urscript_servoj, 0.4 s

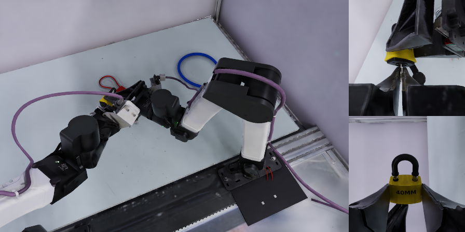R joints 46 104 32 70 9 91, 319 31 154, 80 59 -2, -2 -2 -100, 43. L joints -56 73 33 21 -28 40, 283 60 167, 85 -44 -28, -49 -49 -72, 1. Camera -111 -10 700, 48 -18 -86, -37 -93 -1
servoj([0.7976, 1.8221, 0.5579, 1.2296, 0.1574, 1.5825]) # right
rq_move(127) # right
servoj([-0.9826, 1.2747, 0.5738, 0.3658, -0.4815, 0.6934]) # left
rq_move(251) # left

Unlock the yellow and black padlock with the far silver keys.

servoj([0.7983, 1.8214, 0.5630, 1.2261, 0.1448, 1.5795]) # right
rq_move(255) # right
servoj([-0.9851, 1.2927, 0.5737, 0.3998, -0.4951, 0.7325]) # left
rq_move(255) # left
